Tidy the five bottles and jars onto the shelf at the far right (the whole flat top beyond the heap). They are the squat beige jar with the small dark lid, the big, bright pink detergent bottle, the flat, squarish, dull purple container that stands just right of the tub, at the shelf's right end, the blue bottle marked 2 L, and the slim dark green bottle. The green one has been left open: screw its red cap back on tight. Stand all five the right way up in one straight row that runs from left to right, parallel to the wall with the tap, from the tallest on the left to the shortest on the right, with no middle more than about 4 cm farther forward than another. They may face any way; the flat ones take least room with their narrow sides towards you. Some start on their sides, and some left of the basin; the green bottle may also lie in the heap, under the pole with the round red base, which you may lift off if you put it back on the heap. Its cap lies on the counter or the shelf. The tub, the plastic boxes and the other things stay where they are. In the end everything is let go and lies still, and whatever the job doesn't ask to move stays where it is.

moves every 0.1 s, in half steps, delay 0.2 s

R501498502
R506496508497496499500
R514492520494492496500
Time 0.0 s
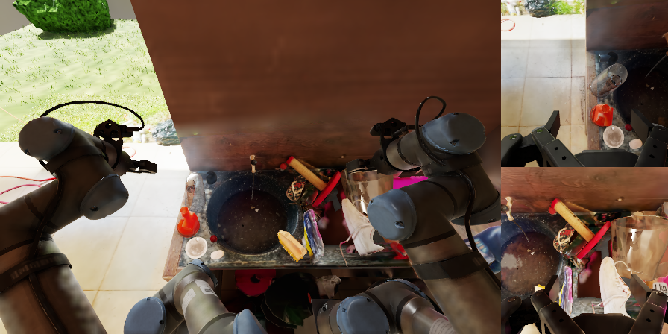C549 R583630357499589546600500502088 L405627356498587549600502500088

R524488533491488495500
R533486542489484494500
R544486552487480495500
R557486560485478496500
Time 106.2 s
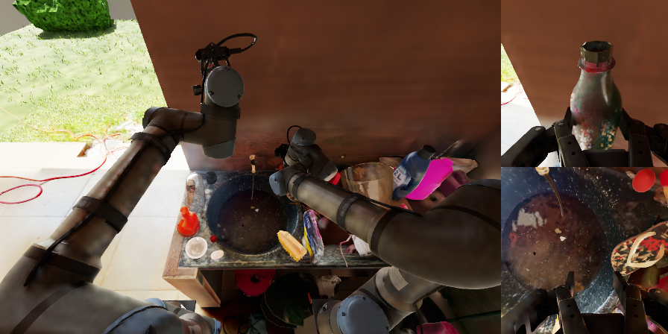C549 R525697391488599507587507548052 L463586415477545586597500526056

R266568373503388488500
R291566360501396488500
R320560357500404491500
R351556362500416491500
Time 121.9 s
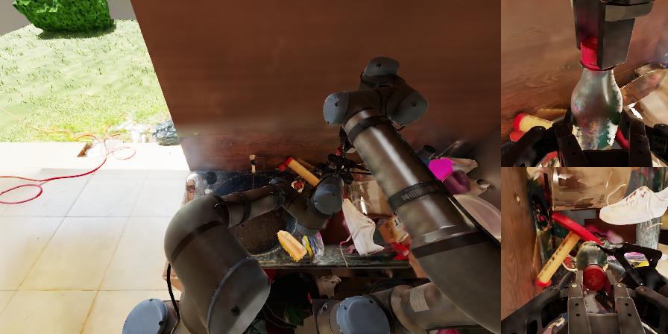C549 R580640389500600501496501400030 L580660389540545580588503453056

L500508500
R502500499500516500490 L502508499
R502500499500532500490 L500508500
R500500500498544501490 L500508500
R500500500500544500490 L500506500
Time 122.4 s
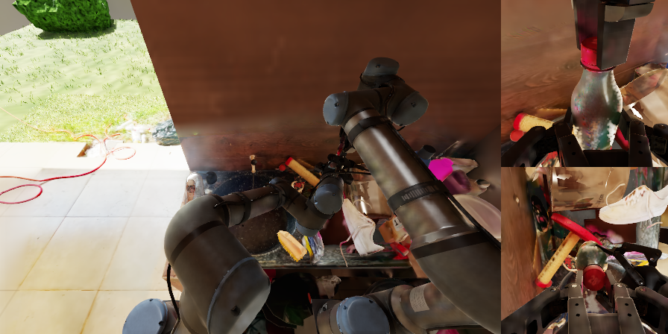C549 R580640389500600501491501400030 L580660389540545580588503453056

R500500500500528500490 L500506500
R500498500500512500490 L500506500
L500504500
L500504500
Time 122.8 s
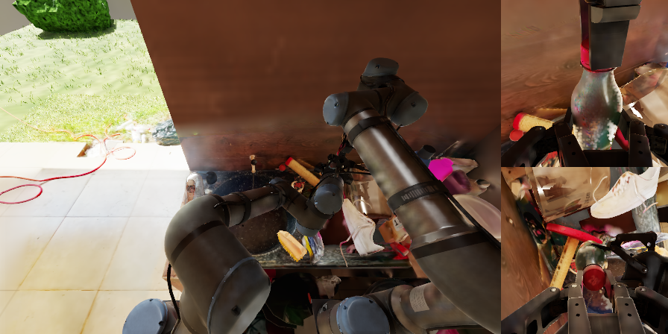C549 R580640389500600501468501405030 L580661389541545580588503453056

L500506500
L500506500
L499506498
L499506498
L499506498
L499506498
R501502502 L499506498
L499506498
L499506498
L499506498
L499506498
L499506498
L499506498
L499506498
R500512500500506500490 L499506498
R500514500500514500490 L499506498
R500512500500526500490 L500504500
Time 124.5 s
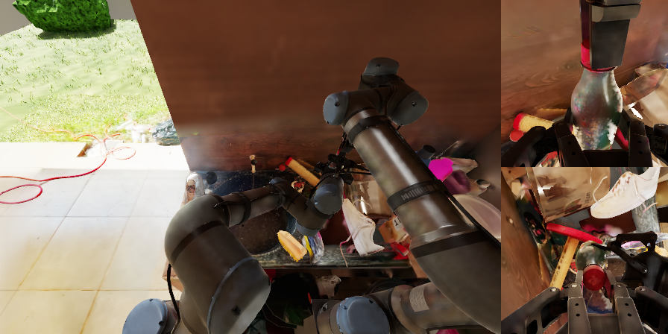C549 R580640389500600500468500405030 L580660389540545580588503453056

R500500500500500500490
R500500500500500500490
L502496499
R500502500500508500490
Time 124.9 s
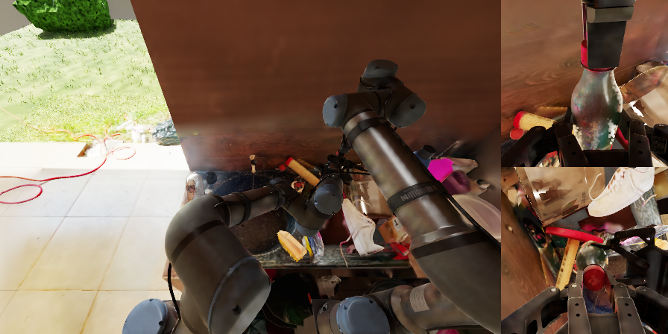C549 R580641389500600501462501408030 L580662390540546579588503453056

hold
hold
R499502498500516500490
R499502498498534501490
R499502498498548501490
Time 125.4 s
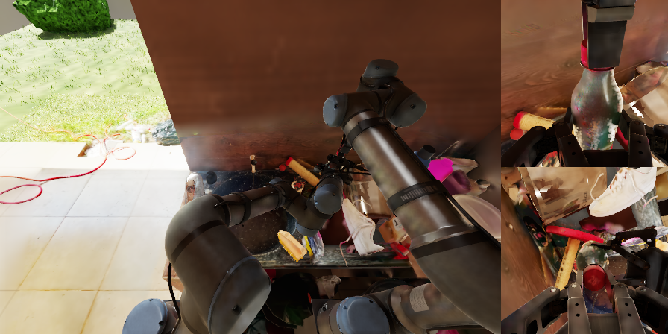C549 R580641389500600501461501408030 L580661390540546579588503453056

R499502498498548501490
R499502498498546501490
R499502498498546501490
R498502496500530500490
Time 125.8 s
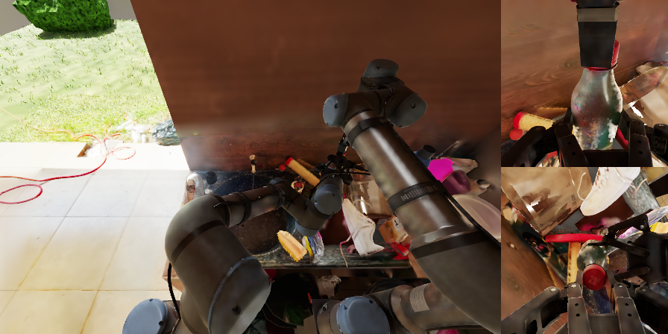C549 R580641389500600501437501422030 L580661389540545579588503453056

R498502496500514500490
R498502496
R499502498
R499502498
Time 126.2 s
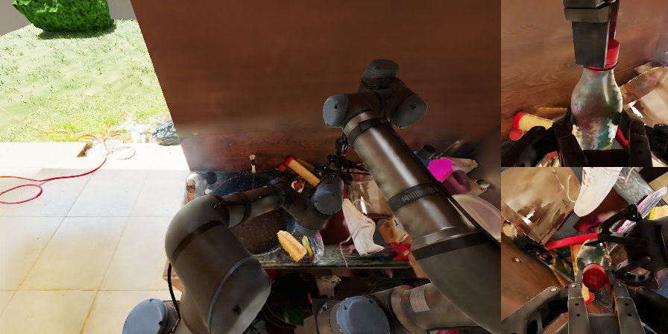C549 R580641389500600502425501434030 L580661389540545579588503453056

R498502496
R499502498
hold
L500500500500500500532
L500500500500500500532
L500500500500500500532
L500500500500500500525
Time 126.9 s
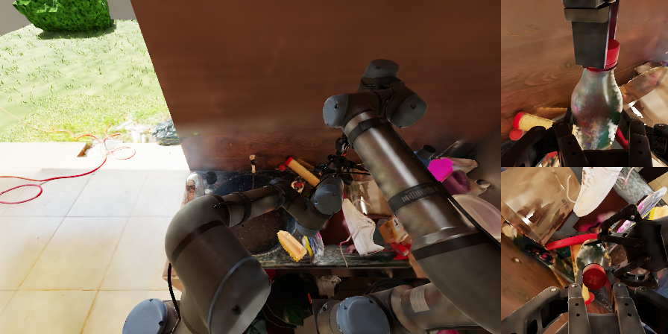C549 R580641389500600502425501434030 L580661389540545579588503453059

L500500500500500500514
hold
hold
hold
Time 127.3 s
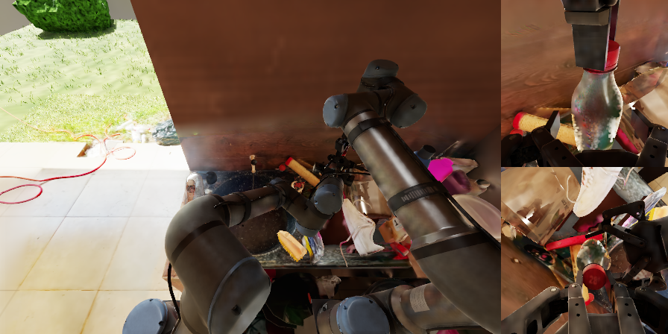C549 R580641389500600501425501434030 L580661389540545579588503453088

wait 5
R503492507 L497496495
R507484514 L495490489
R509476520 L493486486
R512476521 L492486484
R512476521 L493488486
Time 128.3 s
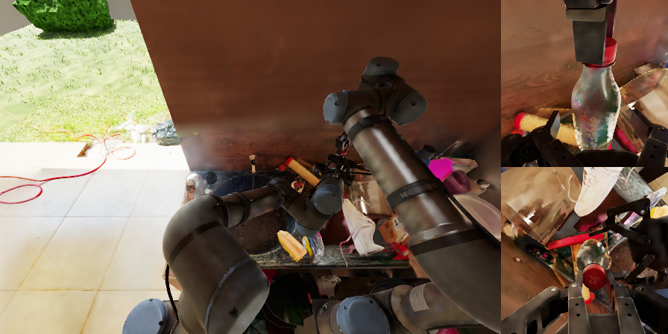C549 R580639391500600501425500434030 L579660388540545580588503453088

R512476521 L492488484
R511476519 L493488486
R512474516500496500490 L493488486
R514474511500492500490 L493490486
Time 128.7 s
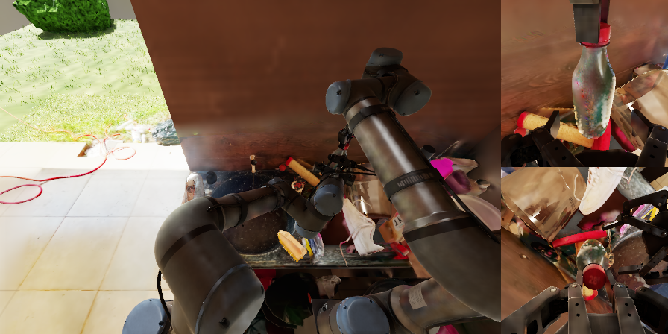C549 R582635394500600501425500434030 L578657386540545580588503453088

R515472508500488500490 L493490486
R517472508500488500490 L493490486
R516470510500488500490 L494490487
R516472510500490500490 L494490487
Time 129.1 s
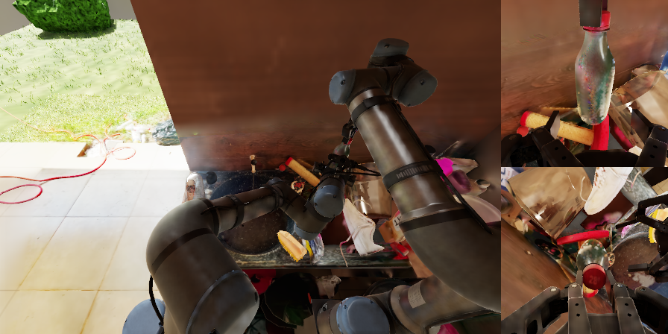C549 R585630396500600501429500430030 L577654384540545580588503453088

R515472508500490500490 L494490487
R515474508500490500490 L494490487
R511482506500492500490 L496496491
R511484506500494500490 L496496491
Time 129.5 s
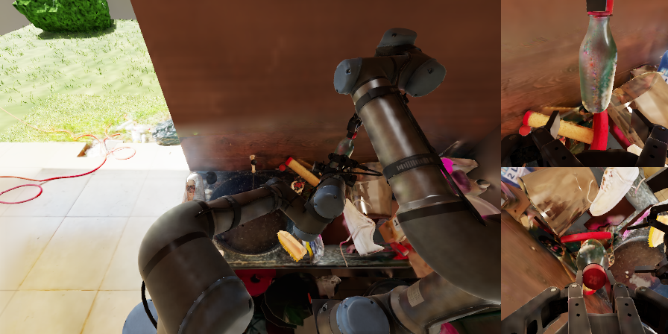C549 R587625398499600501434500425030 L576651382540545580588503453088

R511486506500494500490 L496496491
R515482508500492500490 L495494489
R515486508500494500490 L496496491
R512486507500494500490 L498496490
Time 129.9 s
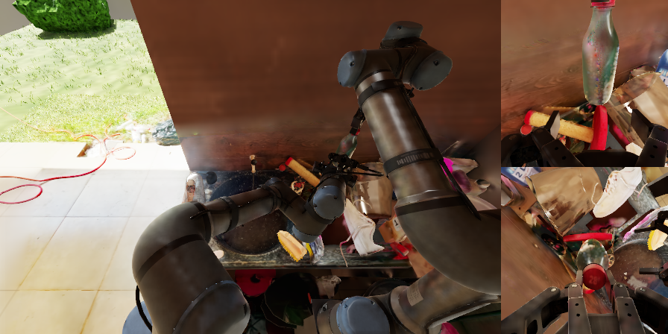C549 R589622399499600501437500422030 L575650380540545580588503453088

R511488506 L498496492
R509488505500494500490 L497496493
R511490504 L497498495
R509490505500494500490 L497500493
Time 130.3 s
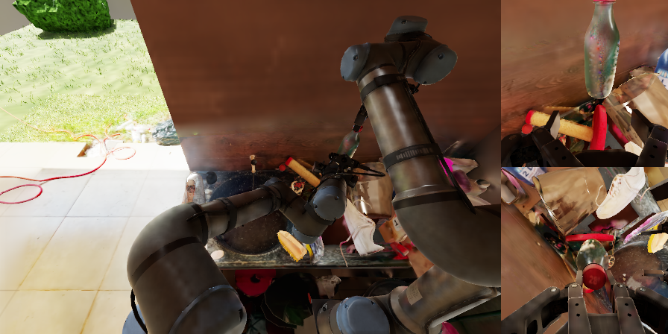C549 R591620400499600501440500420030 L575648379540545580588503453088

R509492505 L497500495
R506492504 L497500495
R506492504500498500490 L498500496
R506492504 L497500495
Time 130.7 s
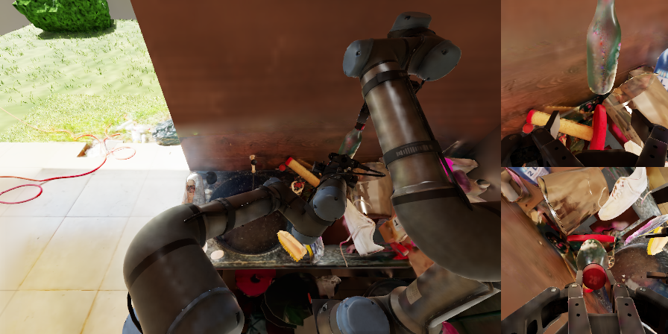C549 R593618401499600501442500418030 L574647378540545580588503453088

R506494504500496500490 L497500495
R505496502 L500500496
R505496502 L500502496
R505496502502498499490
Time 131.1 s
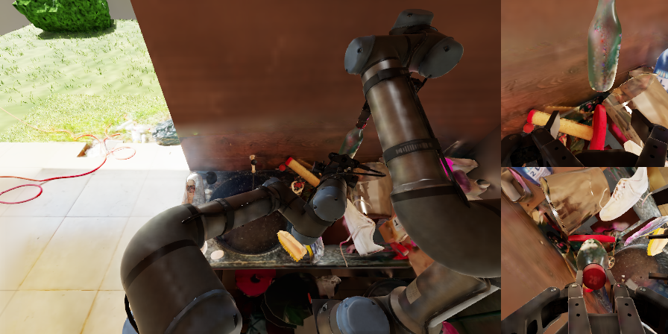C549 R594617402499600501444500417030 L574647378540545580588503453088

R504496503 L498500496
R505496502
R504494500500498500490 L498500496
R504494500
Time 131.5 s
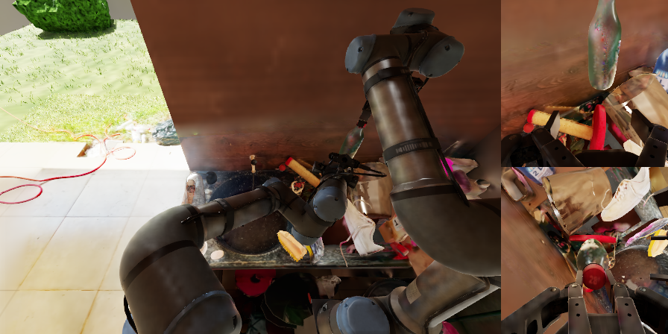C549 R594616402500600501445501417030 L574646377540545580588503453088

R504494503 L498502496
R505496502 L498502496
R505496502501498502490 L498502496
R505496502 L498500496
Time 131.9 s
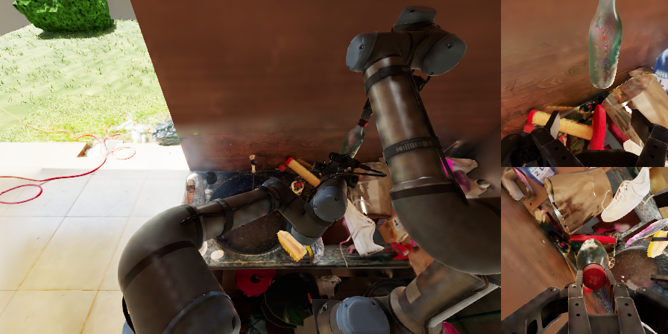C549 R595615403500600501445501416030 L574646377540545580588503453088

R503496501
hold
hold
hold
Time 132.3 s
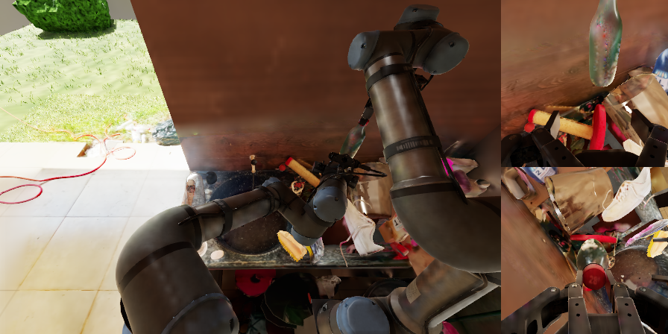C549 R595615403499600501446500416030 L573646376540545580588503453088

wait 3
R516502510
R558504535505498497490
R624510568512498497490
R695518592519496493490
R761528594520496491490
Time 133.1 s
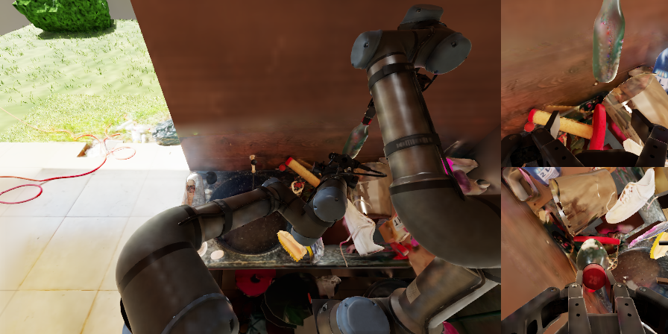C549 R602615406499600503447502415030 L573646376540545580588503453088

R812538577522496485490
R714528541513498490490
R729532516513498485490
R762536494511498481490
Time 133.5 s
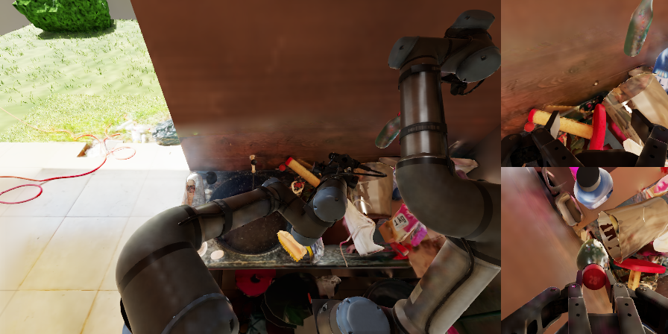C549 R648620421505599516449516415030 L573646376540545580588503453088

R734534490510500484490
R711534469507500486490
R708536453506500484490
R745542434507500481490
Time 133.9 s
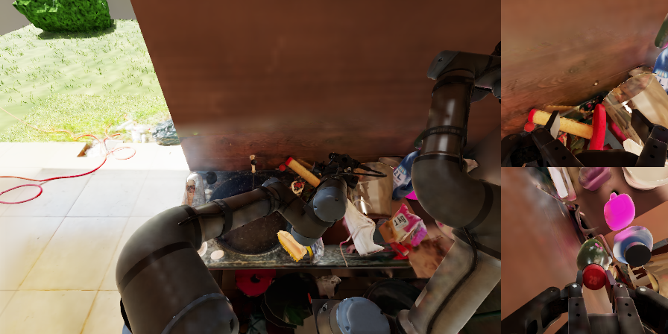C549 R688626420515596522452526416030 L573646376540545580588503453088

R652528451503500488490
R567514478
R516504497
hold
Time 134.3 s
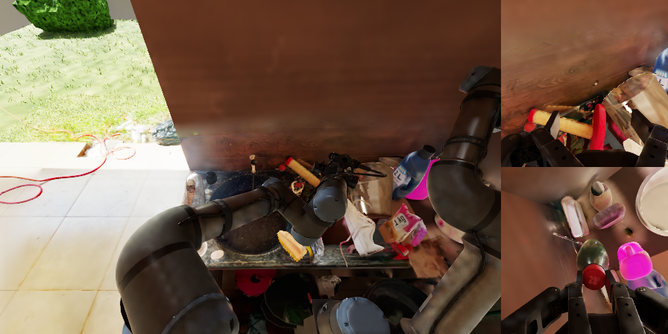C549 R722631411523594525454533417030 L573646376540545579588503453088

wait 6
R523606487486500513490
R551798448463500539490
R545772450467500538490
R527744441472500535490
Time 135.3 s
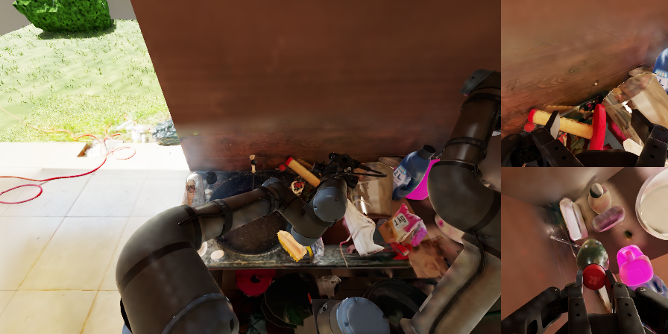C549 R726642409519596520453527416030 L573646376540545580588503453088

R507598472489500514490
R505578478490500511490
hold
hold
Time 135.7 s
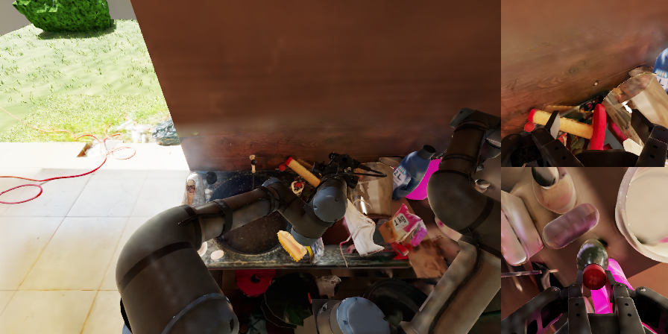C549 R731682400500600504450504413030 L573646376540545579588503453088

R496502502
hold
hold
hold
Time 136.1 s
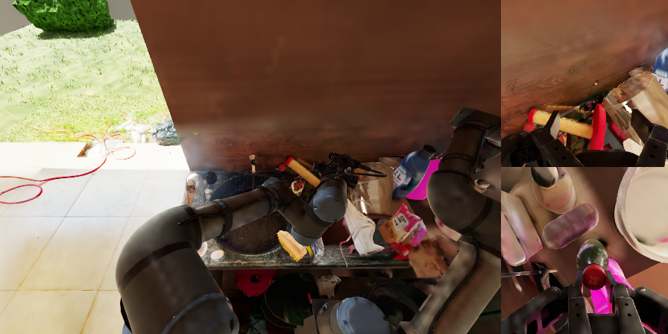C549 R731682400500600504450503413030 L573646376540545580588503453088

hold
R500508500
R500518500
R500518500
R500510500
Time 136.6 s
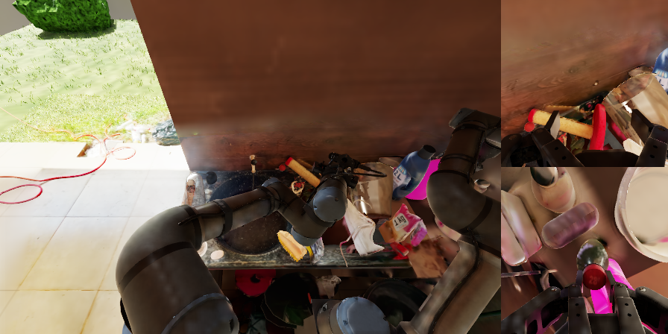C549 R731683401500600504450503413030 L573646376540545579588503453088

R500502500502500499523
R500500500502500499523
R500500500500500500523
R500500500500500500516
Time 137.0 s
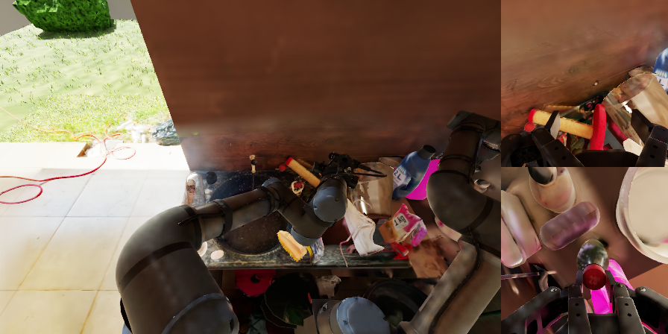C549 R731685401500600504450504413033 L573646376540545580588503453088

hold
R499506498
hold
hold
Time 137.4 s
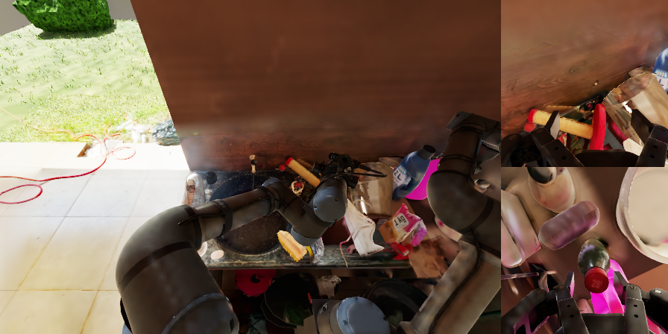C549 R731685401500600504450504413053 L573646376540545580588503453088

hold
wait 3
R502474499
R501448497
R513418481507500490500
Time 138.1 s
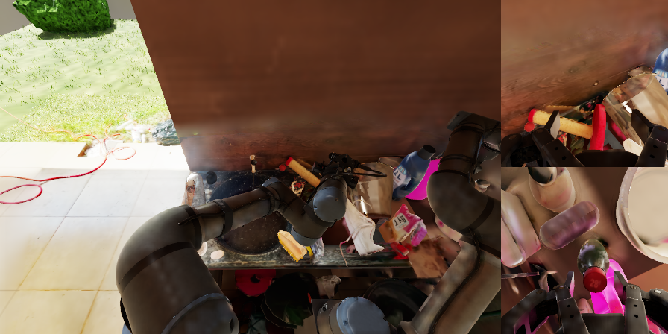C549 R731684401500600505450504413053 L573646376540545579588503453088

R524418462514500482500
R537412443519500474500
R541410437520500473500
R526448457512500483500
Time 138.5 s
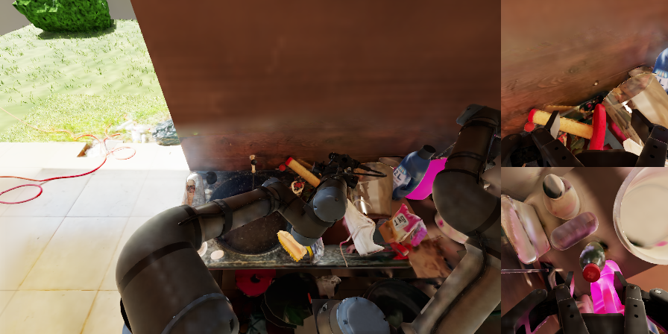C549 R732673398505600508451510414053 L573646376540545579588503453088

R511478481504500494500
hold
R500504500
R501506502
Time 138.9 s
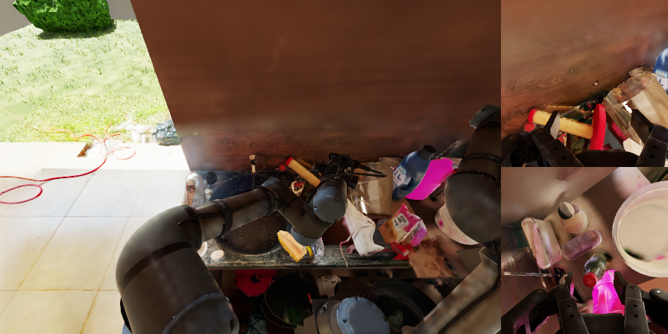C549 R737661390517597517453523415053 L573646376540545579588503453088

R501506502
R501506502
hold
hold
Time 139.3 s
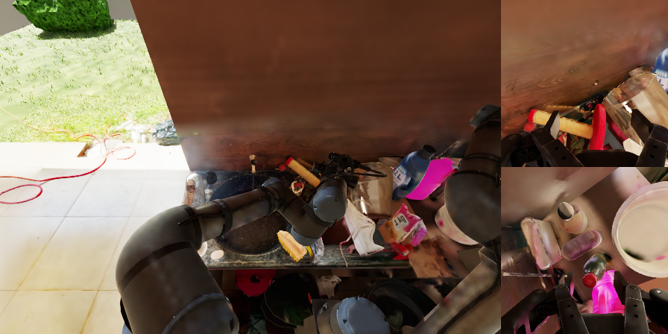C549 R738661390517597517453523415053 L573646376540545579588503453088

hold
hold
hold
hold
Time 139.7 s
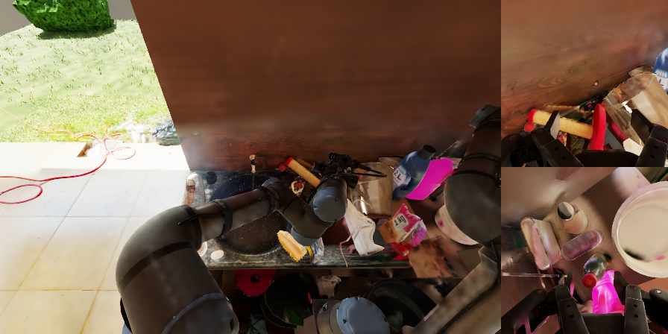C549 R738661390517597516453523415053 L573646376540545579588503453088

hold
hold
hold
hold
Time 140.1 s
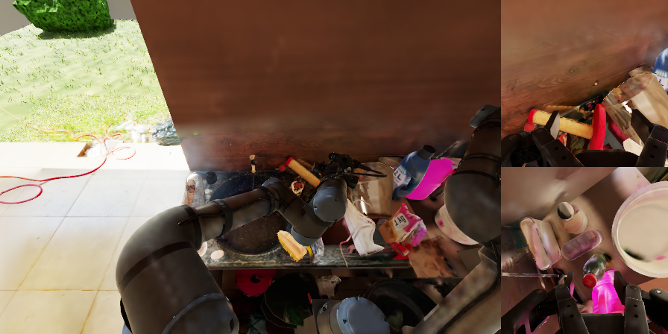C549 R738661390517597516453523415053 L573646376540545579588503453088

hold
hold
hold
hold
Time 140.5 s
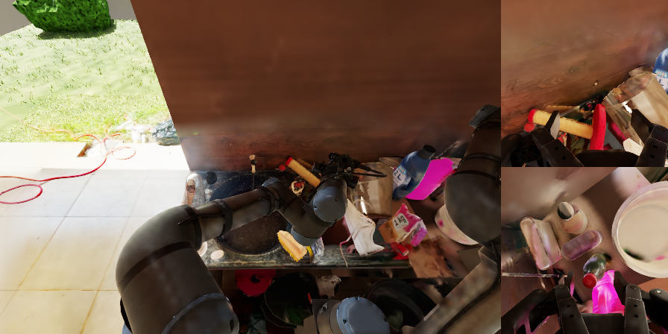C549 R738661390517597516453523415053 L573646376540545579588503453088

done
